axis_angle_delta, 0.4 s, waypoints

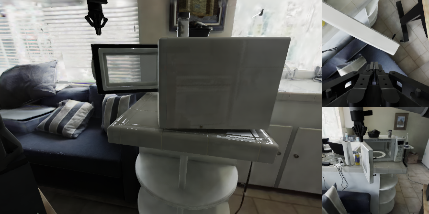R 590 359 369, -3 -10 -99, -97 25 0, 1. Camera 13 -541 277, 75 57 -34, 61 -79 1

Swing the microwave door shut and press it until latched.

position: 1.5 0.9 -5.4; rotation: -0.15 0.01 -0.99 9.5; gripper: 0.0
